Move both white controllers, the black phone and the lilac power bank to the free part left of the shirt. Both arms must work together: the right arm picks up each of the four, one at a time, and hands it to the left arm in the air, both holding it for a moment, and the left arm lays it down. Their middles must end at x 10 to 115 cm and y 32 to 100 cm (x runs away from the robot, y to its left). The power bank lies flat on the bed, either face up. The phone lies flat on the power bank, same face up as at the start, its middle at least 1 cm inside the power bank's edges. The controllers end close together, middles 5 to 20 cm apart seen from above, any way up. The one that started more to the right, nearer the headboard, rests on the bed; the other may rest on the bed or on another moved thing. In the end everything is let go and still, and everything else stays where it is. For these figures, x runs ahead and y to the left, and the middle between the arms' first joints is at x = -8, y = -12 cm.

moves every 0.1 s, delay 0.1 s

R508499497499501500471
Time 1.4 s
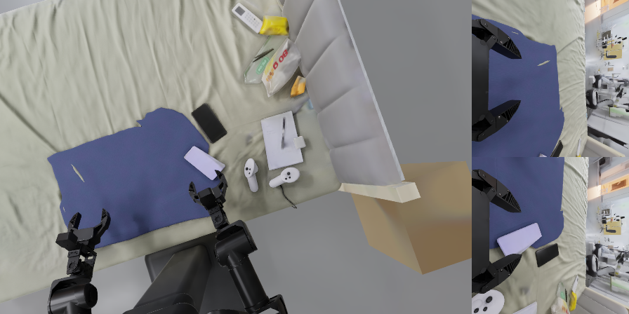C588 R470777244464559573590501543094e525704128 L363777212488558580599499516095e390707086

R515498494498502499471
R534496487496503498475e527484493
R547494482495505497488e536477489
R562493477493506495500
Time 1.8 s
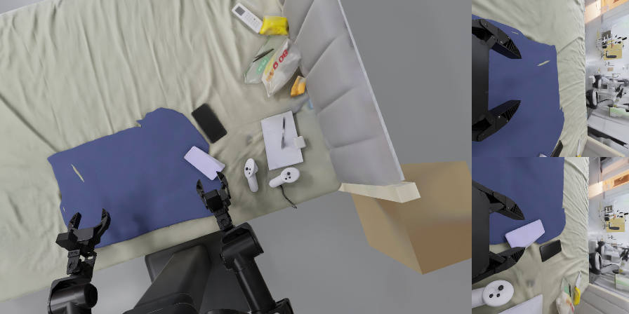C588 R482776240469563571592502539066e531699125 L363777212488558580599499516095e390707086

R564491473492506496500
R570491473492506496500
R570493473492507496500
R565500478493507496500
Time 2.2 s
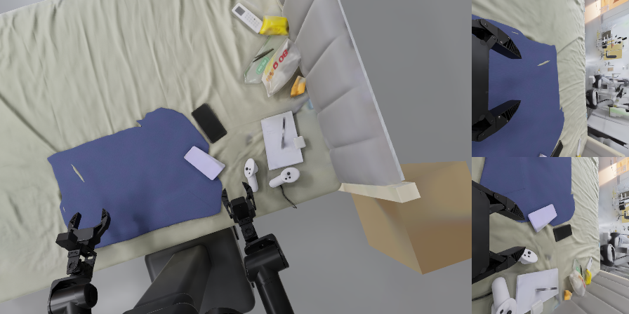C588 R508773229478572566595502530066e541688118 L363777212488558580599499516095e390707086

R558505482494506496500e516479493
R535513492496503497500e512491503
R517517500498501498500
R503511503
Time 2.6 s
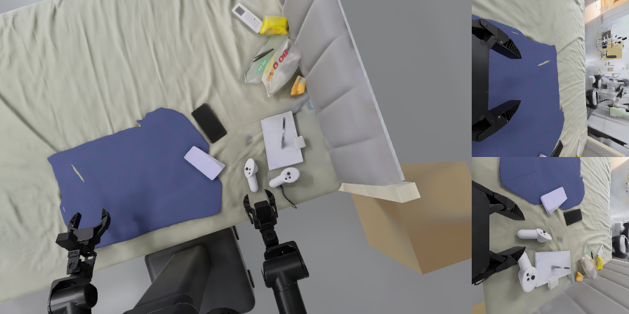C588 R523777224484577562597500525066e545683115 L363777212488558580599499516095e390707086

R501504502
hold
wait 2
R499507503
R498513505
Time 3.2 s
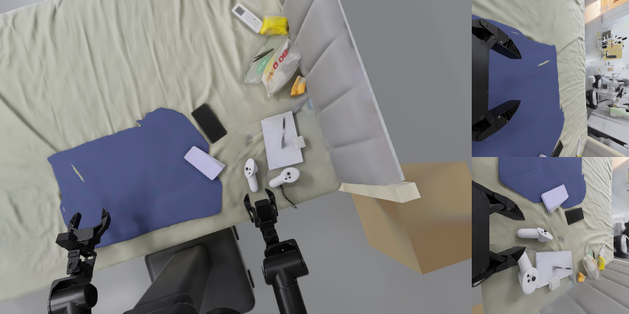C588 R523779225484577562597500525066e544685118 L363777212488558580599499516095e390707086

R496526509
R496535512
R496534511
R497528509
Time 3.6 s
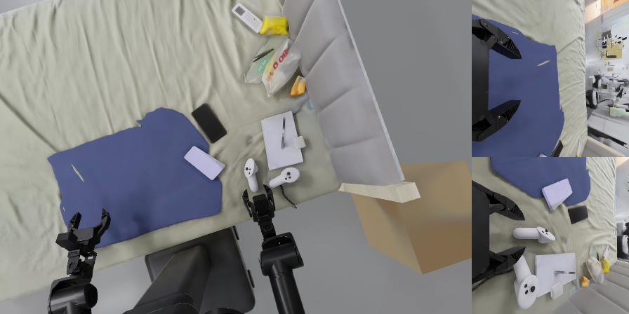C588 R522790229484577562597500525066e542691123 L363777212488558580599499516095e390707086

R498519506
R498514504
R499507502
R499502500
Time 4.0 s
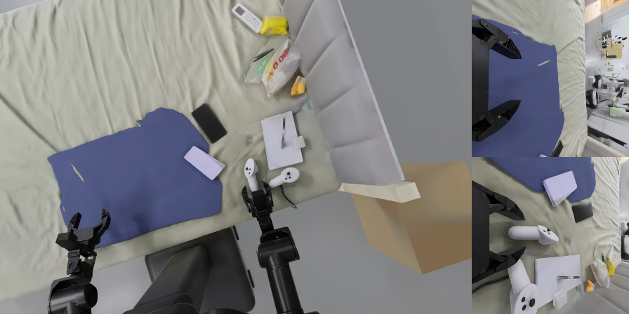C588 R521796231484577562597500525066e540695127 L363777212488558580599499516095e390707086

hold
hold
R499500500500501500460 L501499501500502500500
R499500500500501500460 L502499501499503500500
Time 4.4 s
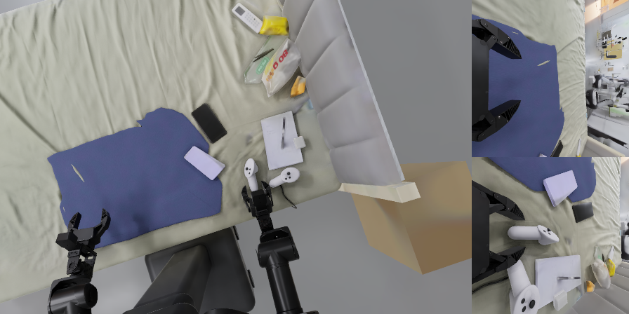C588 R521796231484577562597500525059e540695127 L364777212488558581599498515095e388706086

R499500500500500500460 L503497503499506501500e472497497
R500500500500500500460 L505495505499509501500e463496498
R500500500500500500466 L506493506498514503500
R500500500500500500466 L510492507498516502500
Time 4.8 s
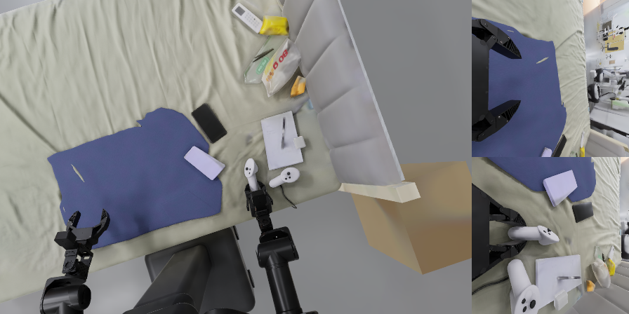C588 R521796231484577562597500525034e540695127 L366776213498560580600500503095e378705086

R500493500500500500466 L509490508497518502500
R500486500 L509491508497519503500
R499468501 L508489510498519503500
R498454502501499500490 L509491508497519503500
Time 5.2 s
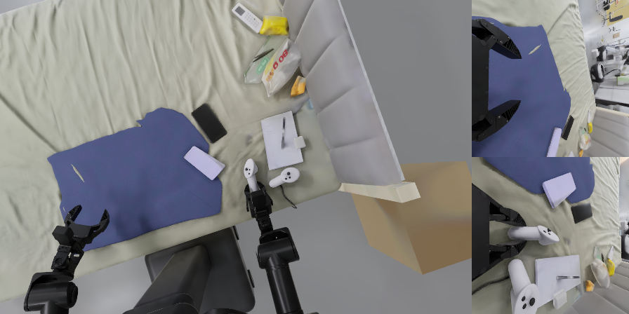C588 R520788231484577561597501524034e543691125 L370772216519564574596503473095e364703090

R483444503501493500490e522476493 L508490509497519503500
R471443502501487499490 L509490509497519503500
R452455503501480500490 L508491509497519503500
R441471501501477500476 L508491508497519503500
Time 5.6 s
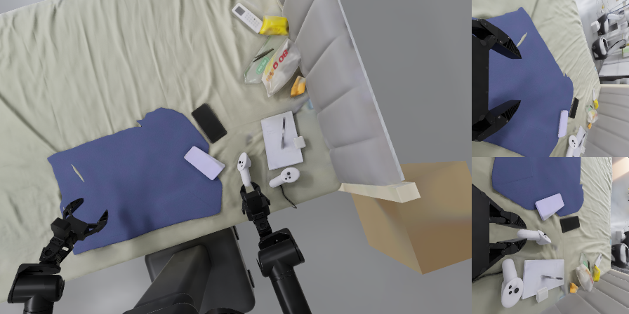C588 R510770231475577558592500540006e550686126 L374769218535568565587503450095e353701097

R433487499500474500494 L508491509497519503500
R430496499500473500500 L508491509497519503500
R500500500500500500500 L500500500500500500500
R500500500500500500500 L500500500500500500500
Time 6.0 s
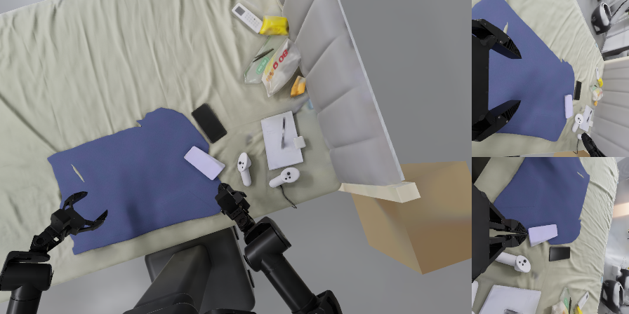C588 R492767231461577551579500561000e555685136 L377767220544570556576504436095e346699105

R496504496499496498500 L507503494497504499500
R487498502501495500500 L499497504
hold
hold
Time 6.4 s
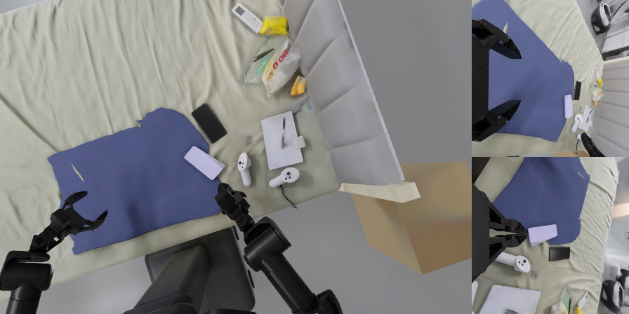C588 R489767231460577549577499564000e555685136 L378766220545571554575503433095e345698105

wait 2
R506503501500503500540
R512507502500506500540
R525516503499513501540
R535523505500518501540
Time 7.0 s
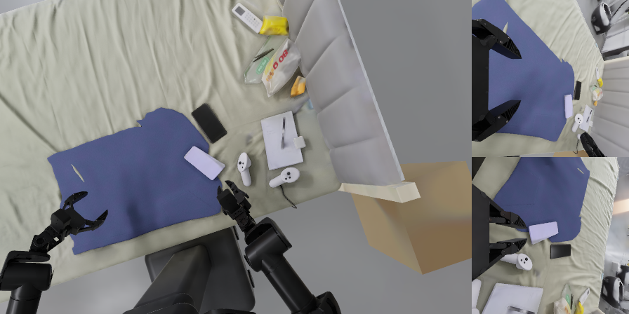C588 R494770233464577553582499557036e552686134 L377767220545571554575503433095e345698105

R545532507500523500530
R550537508499526500519
R537540511499520501508
R523541514500513501500
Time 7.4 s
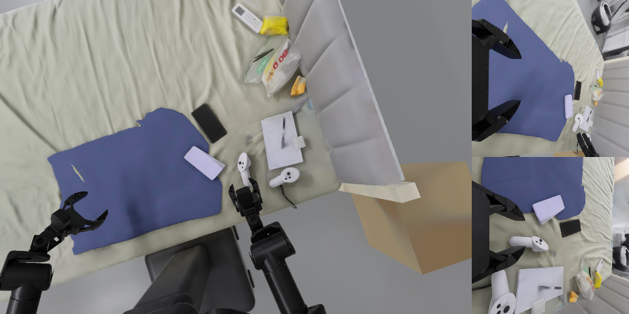C588 R511784236482577561596500529065e544692129 L377767220545571554575503433095e345698105

R509535512500506500500
R502529508
R499519507
R499514505
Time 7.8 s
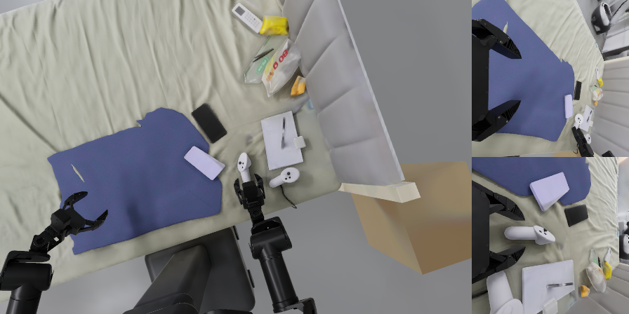C588 R514795240485577562597500524065e539698133 L377767220545571554575503433095e345698105

R498507502
R499503500
hold
hold
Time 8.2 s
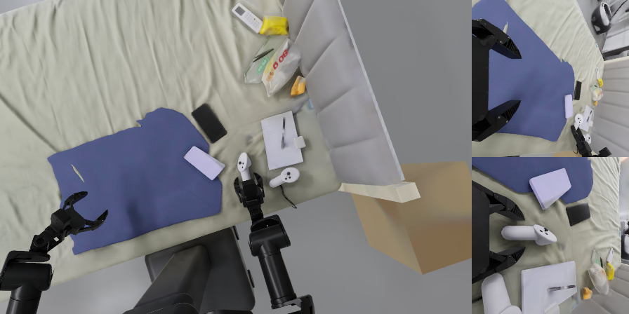C588 R514797240485577562597500524065e538700134 L377767220545571554575503433095e345698105

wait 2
R499500500500501500460
R499500500500501500460 L500499500500501500500
R500500501500500500460 L501499501500502500500
R501500500500500500460 L501498502500503500500
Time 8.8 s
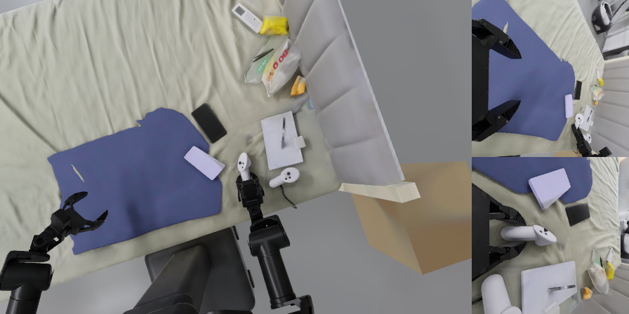C588 R513797241485576563597500523035e537700134 L378767220546571553573503432095e345698106

R501501499500500500466 L503497503500505501500
R501501499500500500466 L503497503500505501500
R501492499499500500466 L504496504500506501500
R501484499 L504496504499507501500
